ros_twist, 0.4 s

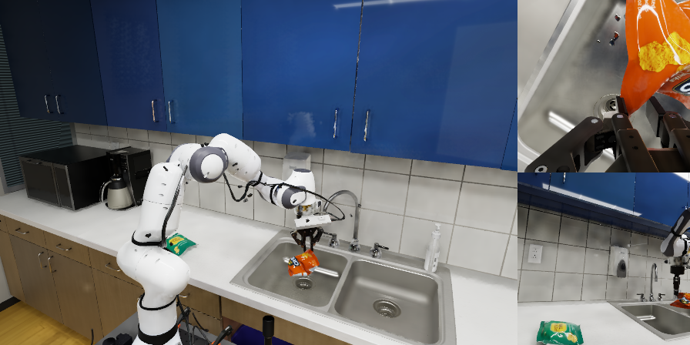R 561 -288 149, 6 -10 -99, -54 83 -12, 25. Camera -575 -641 837, 85 44 -29, 46 -89 0

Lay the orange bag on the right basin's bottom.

twist: {linear: {x: 0.016, y: -0.119, z: -0.004}, angular: {x: 0.00, y: -0.03, z: -0.15}}
gripper: {position: 0.025}
